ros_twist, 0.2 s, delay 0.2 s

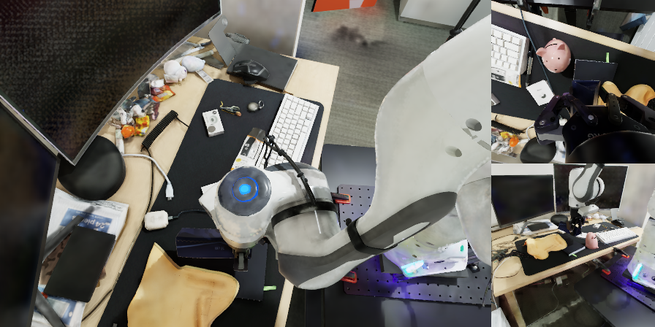R 414 59 109, 2 -1 -100, -3 100 -1, 65. Camera 396 226 839, 3 -46 -89, -100 -6 0

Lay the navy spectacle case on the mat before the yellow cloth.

twist: {linear: {x: -0.001, y: 0.002, z: -0.004}, angular: {x: 0.00, y: 0.00, z: 0.00}}
gripper: {position: 0.025}
